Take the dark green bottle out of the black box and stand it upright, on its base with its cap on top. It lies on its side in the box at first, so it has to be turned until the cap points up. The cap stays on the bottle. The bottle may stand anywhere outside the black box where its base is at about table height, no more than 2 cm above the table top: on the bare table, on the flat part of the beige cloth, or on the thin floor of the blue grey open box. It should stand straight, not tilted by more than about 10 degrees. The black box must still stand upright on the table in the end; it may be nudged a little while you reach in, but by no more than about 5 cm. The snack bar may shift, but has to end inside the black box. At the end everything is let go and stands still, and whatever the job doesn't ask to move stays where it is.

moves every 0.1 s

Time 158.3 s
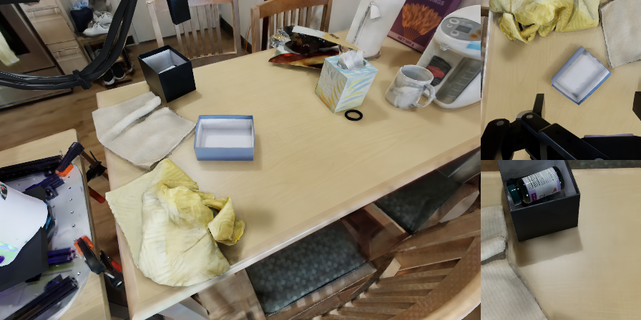C552 R477531332501600508434495575088e361461292

R489507505
R479514509502499500500
R464526523503499499495
R453533536505499498495
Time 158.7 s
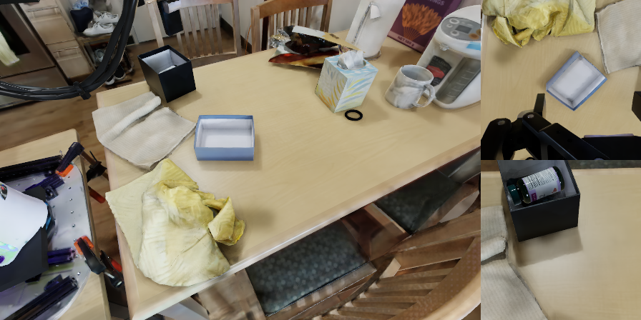C552 R472536335499600508433494574085e359462291

R450537550507499498493
R451539558507500497500
R458538564508500497494
R465538567507500498500
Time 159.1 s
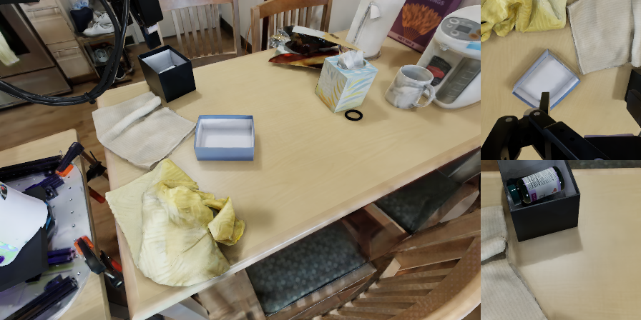C552 R459547352500599513431491571078e354463288

R472536569507500498494
R477535571507500499500
R482535573507500499493
R485536574506501500500
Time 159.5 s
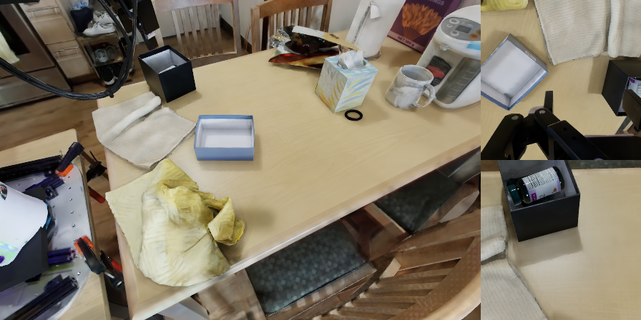C552 R452558373502598519429488569071e358462291

R487537575506501500494
R487538576506500500500
R487539577506500501494
R488539577506500501500
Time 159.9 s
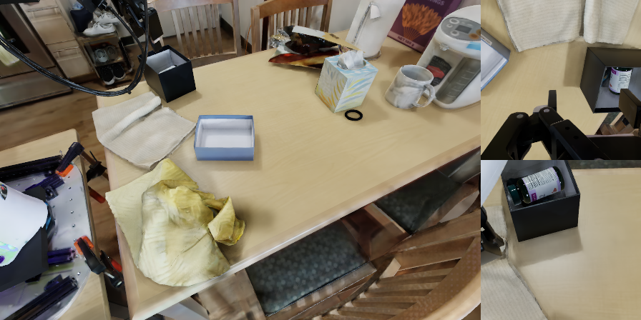C552 R446569394502597525427485567064e368460301

R488538578506500501500
R488538579505500501500
R485540579505500501500
R484541579506500501500
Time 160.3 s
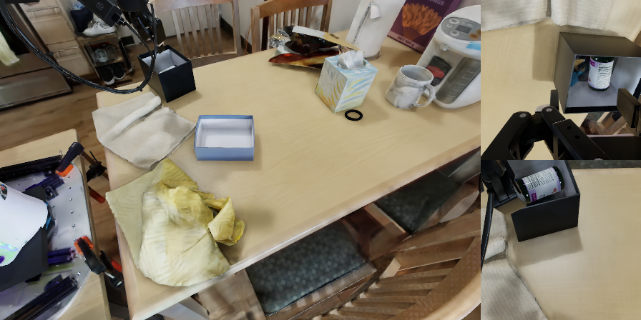C552 R441580415502596529426482565062e379460314

R484539570506500501500
R485535562505501501500
R490527548504501501500
R493519539504502501500
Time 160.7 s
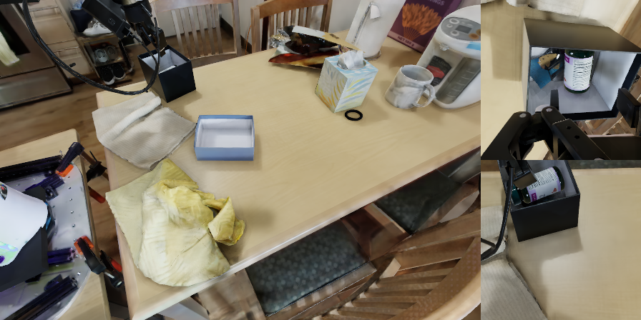C552 R436591431501595533425480563062e387464327

R498510526503502501500
R500503517502502501500
R501499511
R501496508
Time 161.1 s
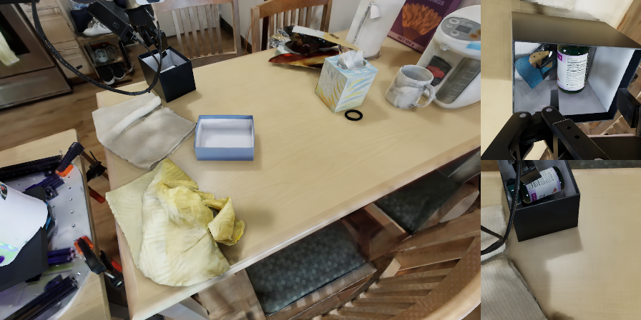C552 R435594434501594533425479563062e389466331

R501496507
R501497506
R500498505
R500499504
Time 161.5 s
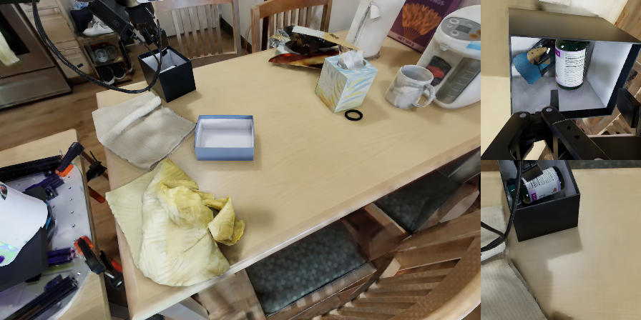C552 R436592436501594534426478563062e389466331

R499500502
hold
hold
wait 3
R499510504
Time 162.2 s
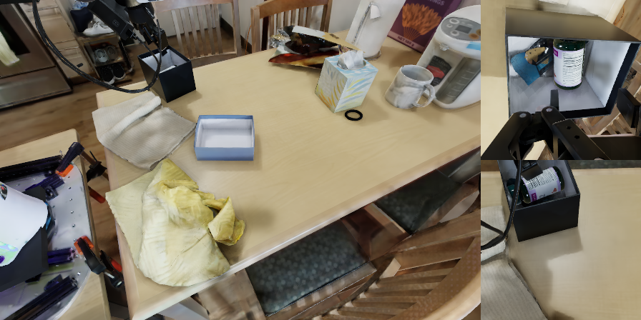C552 R435593436501594534426478564062e390466332

R498520507498500500500
R497532510
R497540511497499500500
R498543510
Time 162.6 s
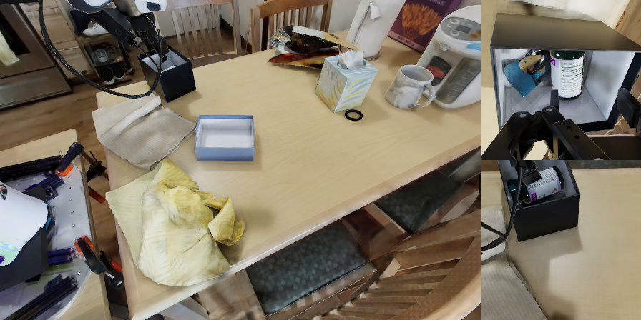C552 R433600438500594533427477564062e393469337

R499543509
R502540505
R504537502
R504533502
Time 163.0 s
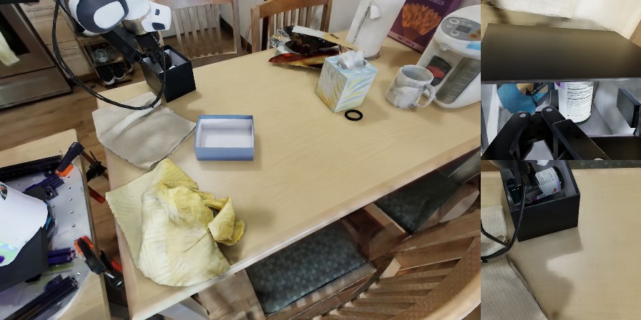C552 R433613439500595532427478565062e397474344

R502530502
R501525503
R501522503
R502517501
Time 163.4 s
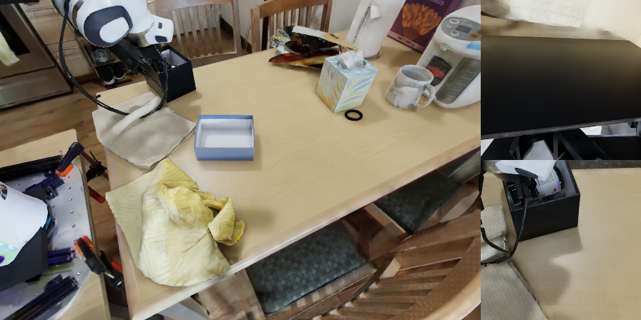C552 R432620440501595532428479566062e400478349

R503513500
R503508499500497499460
R503505499500497499460
R502504499500497499460
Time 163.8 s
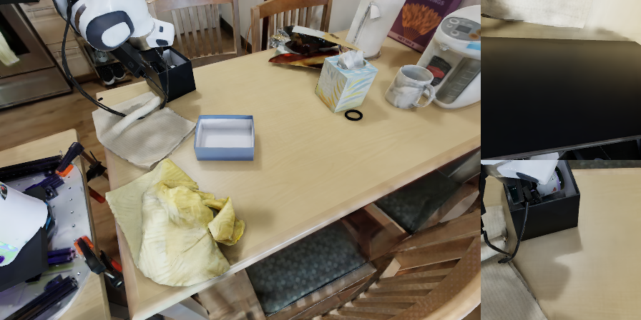C552 R433622440501595532428479566050e401480350

R501505498500497499460
R501505498500497499460
R501505498499497499460
R501505498499497499490
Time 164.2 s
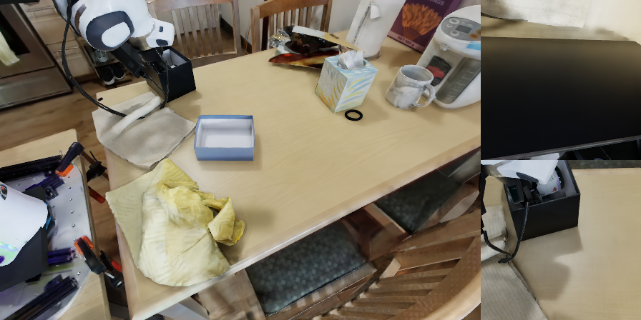C552 R433622440502595533428478566049e401480350

R501505498499497499490
R501505498499497499490
R501505498499497499490
R500497495500501500490
R499490492500505500490
R500480487500509500490
R501470483500512500490
R501458480500511500490
R499449479500510500490
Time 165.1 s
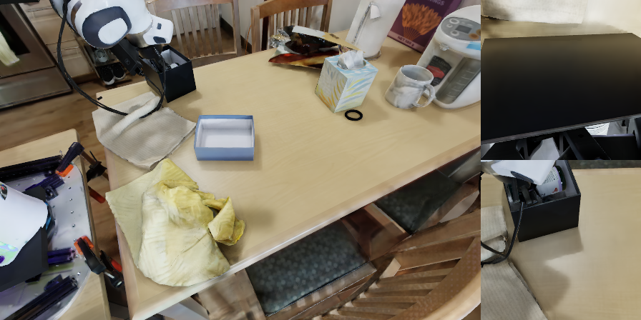C552 R435618439505594533433478571049e398477348

R499443478500507500490
R498441477499505501490
R498441477498503501490
R499441476498502501490
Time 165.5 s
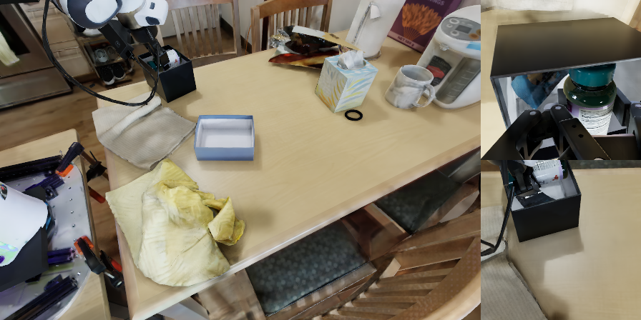C552 R436604437507594534436478574049e392470340

R508449483
R516456489
R525468497501506507490
R531478505503510512490
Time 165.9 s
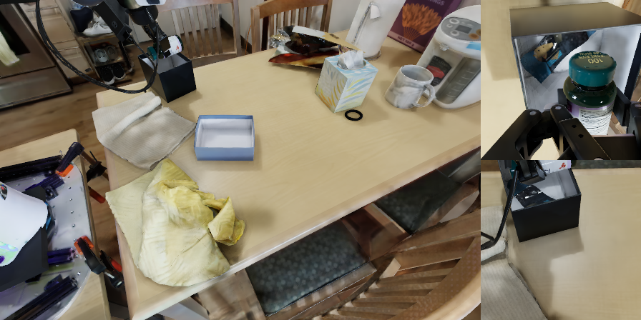C552 R441593435506594534439476576049e390466333

R532485510507515519490
R531490515509517523490
R528494518510519527490
R525496521510519528490
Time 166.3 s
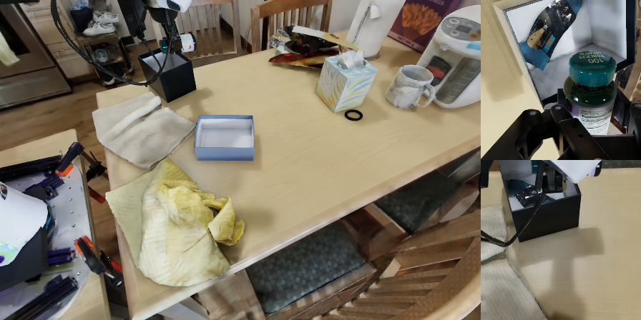C552 R451591437494590542462458583049e395468334

R524497523510519530490
R523496524509518531490
R523497522509517532490
R523496521508518532490
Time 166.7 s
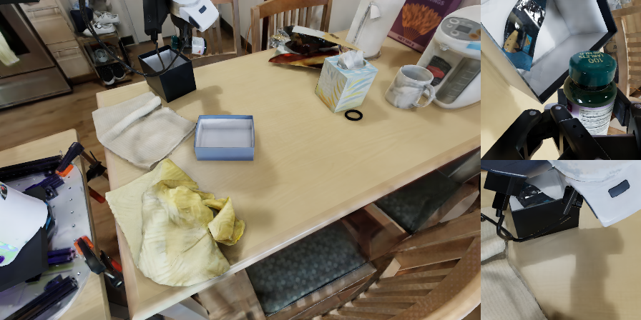C552 R459592441478582553493445583049e404473338

R523497519506518534490
R522498519505518535490
R521499518503517536490
R521500518502516537490
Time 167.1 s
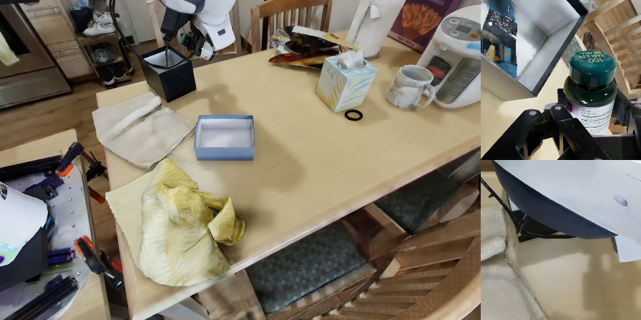C552 R465594444463570561526444579049e414481340

R521501517501515537490
R521502517500513538490
R520504516499512538490
R519506516498511539490
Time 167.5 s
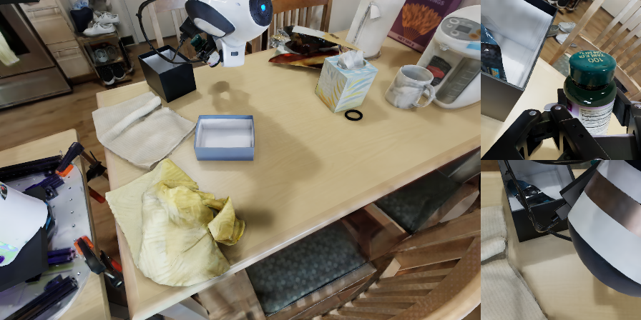C552 R471598446450555567554459574049e426492343

R517508515497509539490
R515510514497508539490
R512509513497506536490
R509507512497505533490
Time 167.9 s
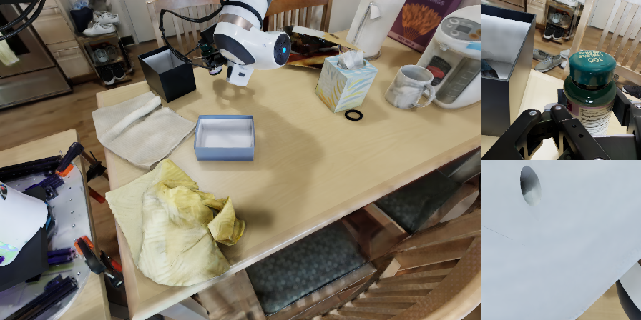C552 R474605447440538570571484569049e436507344

R507504510497503526490
R505501509498501520490
R503495508499500513490
R502489508500499508490
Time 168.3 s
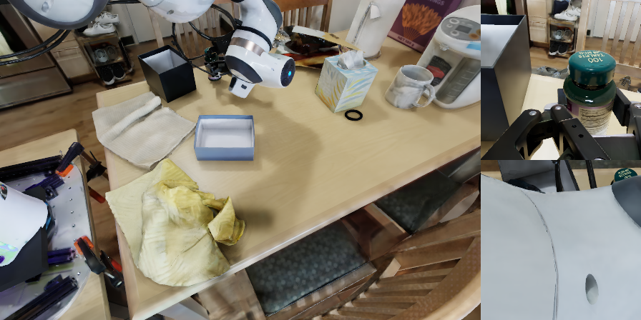C552 R476610448436530571574497567049e441518344

R501485506500499506490
R500482505500499505490
R499483503500499504490
R499484502500499504490
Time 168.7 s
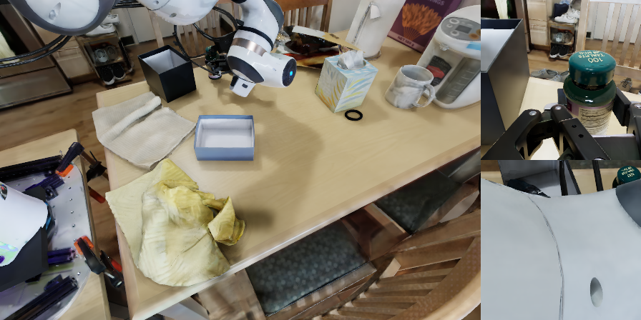C552 R476609450436528571574499568049e441519344

R499487502500499503490
R499491501
R499495500
R499498499
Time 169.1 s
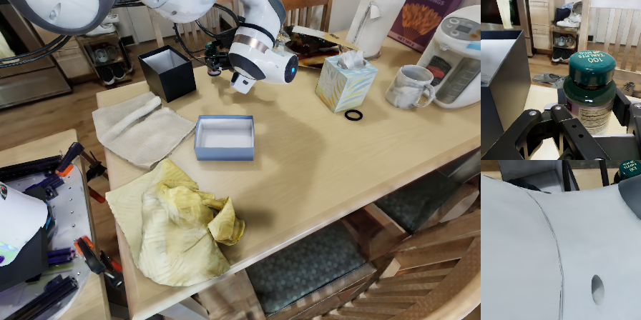C552 R476606450434527570573500568049e441519344

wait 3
R500506498501501501490
R500512498502501503490
R500517498
R500520499
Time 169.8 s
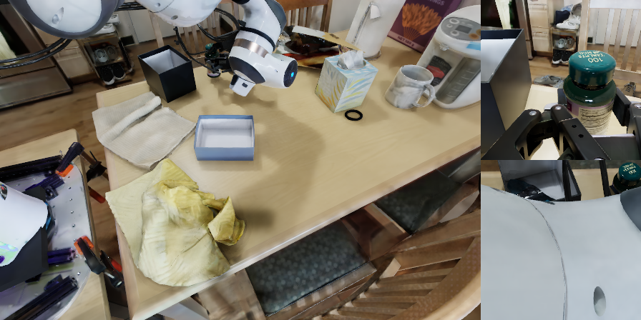C552 R476608450434525571574502567049e442520344

R501519500
R502516502
R502511503
R502507503502499498490
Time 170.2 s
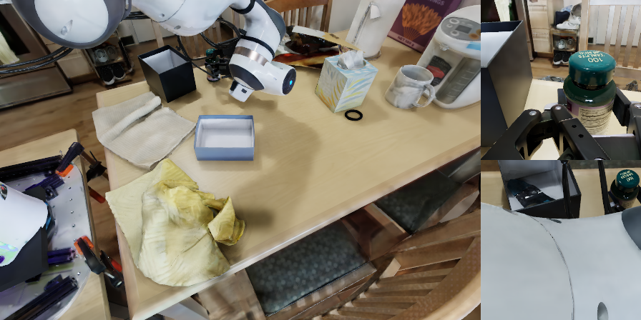C552 R476612449434524571574503567049e442523344

R502506503502499498490
R502506503
R502506502
R501506502
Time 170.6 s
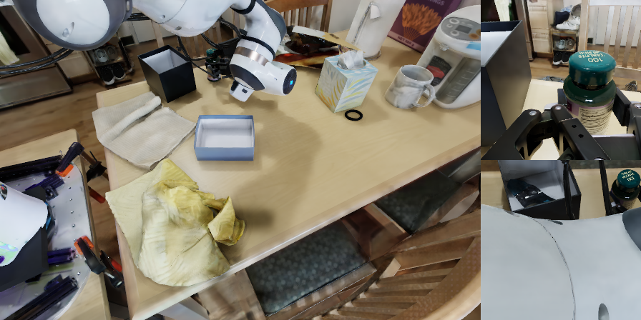C552 R476612449434524571574503567049e442524344

R501506502
R500506501
R500506500
R500506499
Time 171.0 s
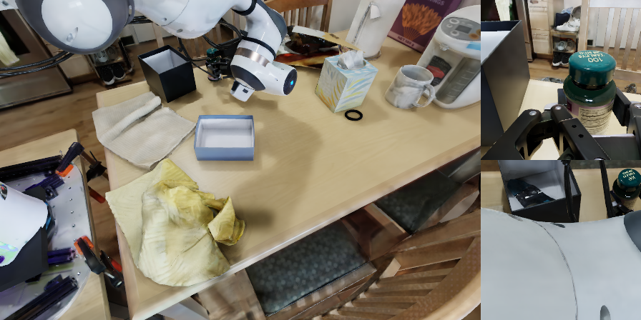C552 R476612450434523571574501568049e443525345

R499506499500500499539
R499505499499500499539
R500504499499500499539
R501502499499500499531
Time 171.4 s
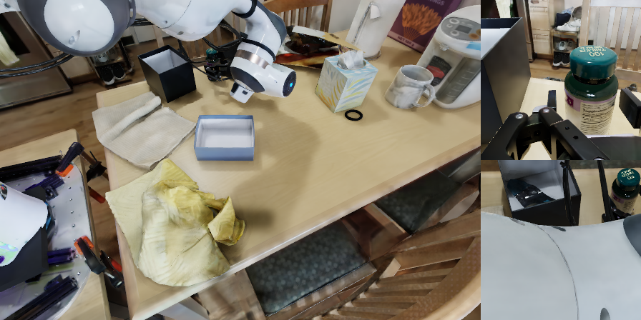C552 R476613450434523571573501568071e443526345

R505496496499500498522
R509492492499500498512
R516483484
R521475477
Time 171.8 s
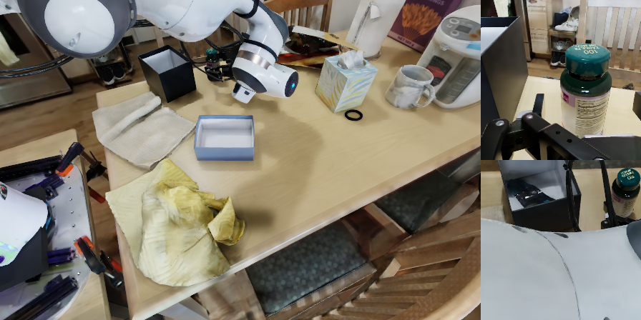C552 R479612449435523572574500567088e443526344

R522463471
R522454469
R517453473
R511455478496499501500
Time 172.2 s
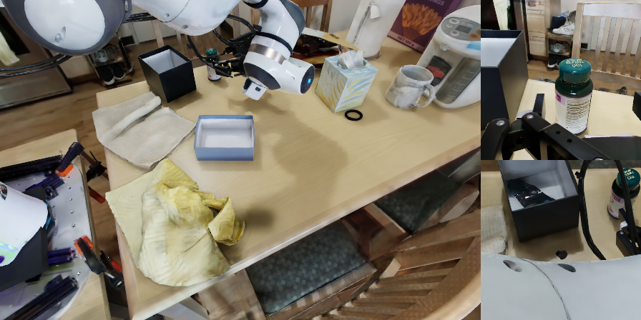C552 R486602442435522573574497567088e445522340

R502468485496499501500
R496480490495499502500
R492490492495499502500
R491494492495499502500
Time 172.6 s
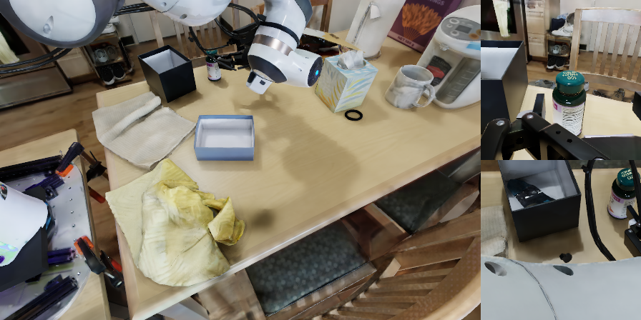C552 R488597441435522573574497567088e445519338

R491494492495499502500
R492493492495499502500
R493493493496499501500
R495494495497499501500
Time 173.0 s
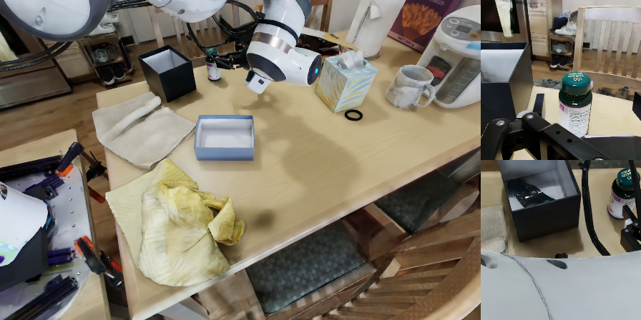C552 R487596439435524572574500567088e444517338

R497496497
R498500499
R499502500
R500503501
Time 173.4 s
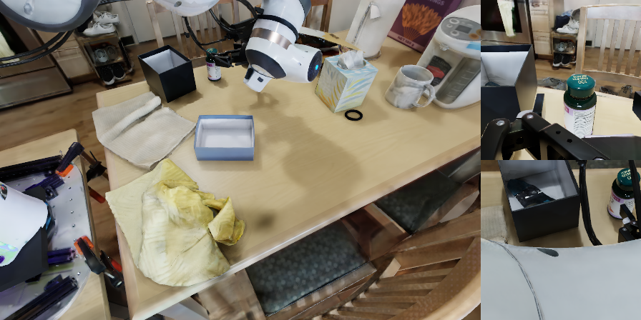C552 R486595438434524571574502568088e443515338

R501502501
R502501501
R502501502
R502501502
R502501502
R502501502
R502501502
R502501502
R502501502
R502501501
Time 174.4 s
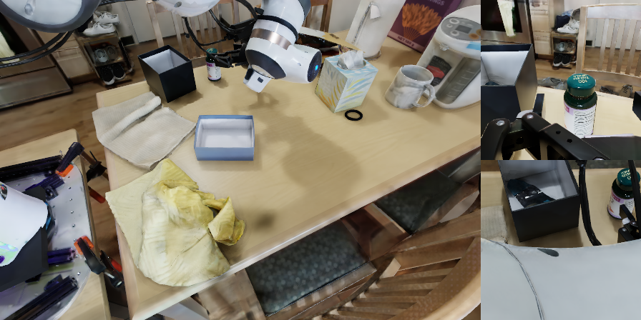C552 R486595439434524571574502568088e443516338

R501501501
hold
hold
hold
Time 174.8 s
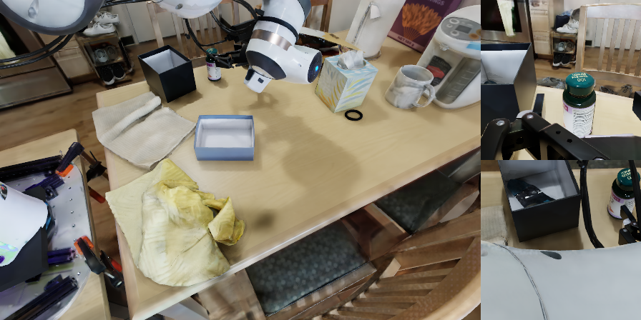C552 R486596439434524571574501568088e444516338

hold
hold
hold
hold
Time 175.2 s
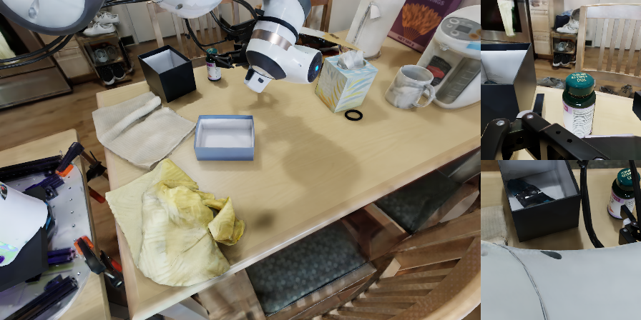C552 R486596439434524571574501568088e444516338

hold
hold
hold
hold
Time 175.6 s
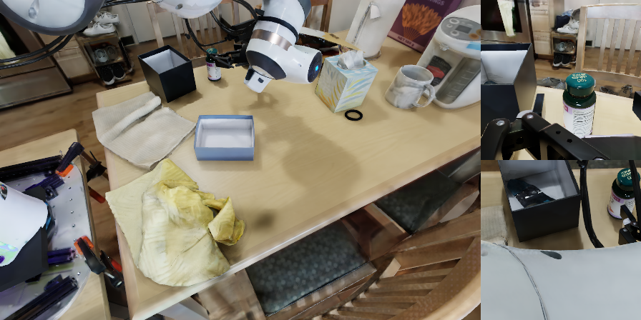C552 R486596439434524571573501568088e444516338

hold
hold
hold
hold
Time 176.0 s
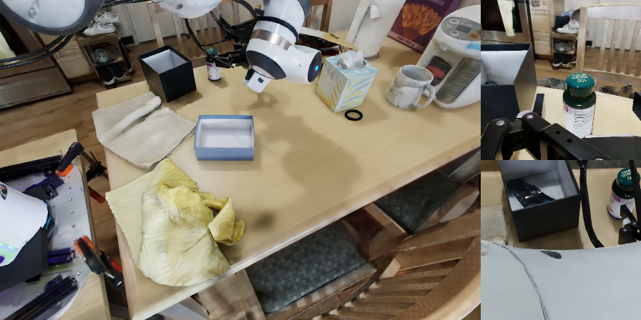C552 R486596439434524571573501568088e444516338

done
